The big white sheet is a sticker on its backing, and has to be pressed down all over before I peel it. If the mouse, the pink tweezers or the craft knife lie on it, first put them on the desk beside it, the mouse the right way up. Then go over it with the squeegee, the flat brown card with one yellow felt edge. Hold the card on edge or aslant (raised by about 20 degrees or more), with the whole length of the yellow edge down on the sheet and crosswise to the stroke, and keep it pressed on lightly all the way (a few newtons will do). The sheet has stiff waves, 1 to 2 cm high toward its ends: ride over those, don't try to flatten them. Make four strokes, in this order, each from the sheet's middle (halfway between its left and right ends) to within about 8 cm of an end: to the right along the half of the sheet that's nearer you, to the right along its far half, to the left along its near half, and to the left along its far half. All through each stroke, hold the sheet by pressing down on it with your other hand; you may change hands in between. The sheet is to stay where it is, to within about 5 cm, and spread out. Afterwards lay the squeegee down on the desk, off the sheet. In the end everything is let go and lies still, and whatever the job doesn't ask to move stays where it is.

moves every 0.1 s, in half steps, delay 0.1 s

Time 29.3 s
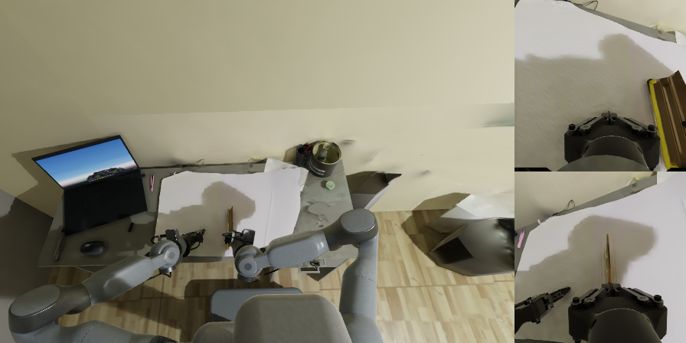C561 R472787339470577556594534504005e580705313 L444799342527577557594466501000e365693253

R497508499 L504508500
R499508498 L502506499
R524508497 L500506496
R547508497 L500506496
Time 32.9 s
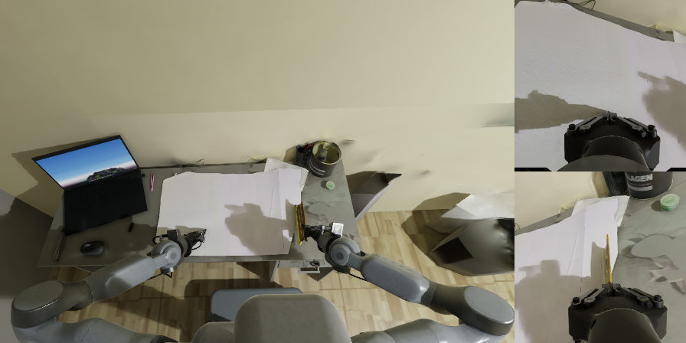C561 R549783345471578556594533503005e640692253 L445800343528577557594465501000e366692254

R488454500 L496426498
R487466501 L507432508
R491488501 L513466513508500498500
R496504498 L508496505
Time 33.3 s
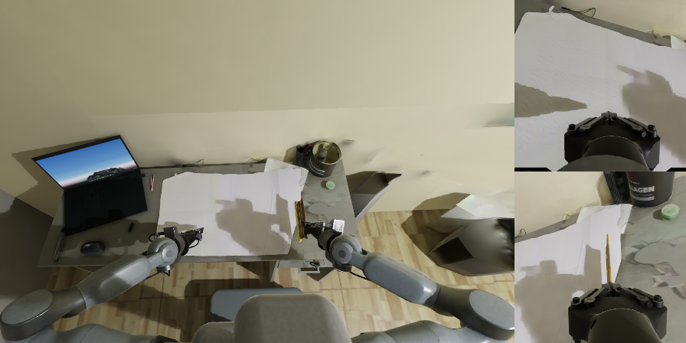C561 R548777345471578556594533503005e641692252 L444792342527578557594466502000e365690250

R493506497 L507498500
R500500500 L500500500500500500500
R500500500 L500500500
hold
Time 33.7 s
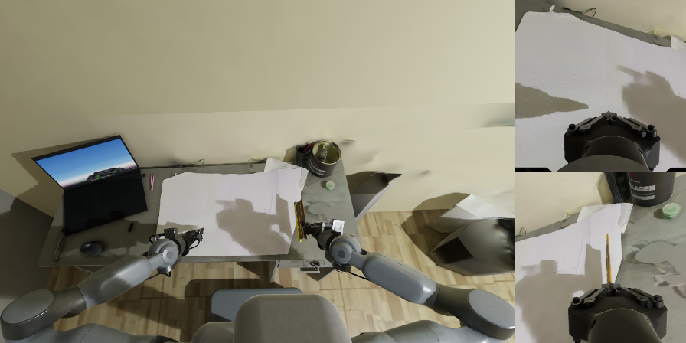C561 R548778345471578556594533503005e641692252 L444793341526578557594467502000e365691250

L502496503
L503494505
L503494505
L502494503
L502494503
L502496503
L502496503
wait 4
R480500510 L501498509
R463498520 L500498519
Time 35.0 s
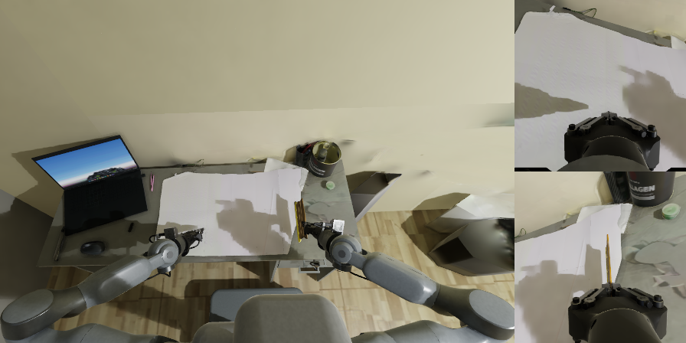C561 R547778346471578556594534502005e639692256 L444792342526578557594466502000e365690251

R424498537 L498496543
R397496553 L498494562
R377494559 L495490580
R372494559 L493490589
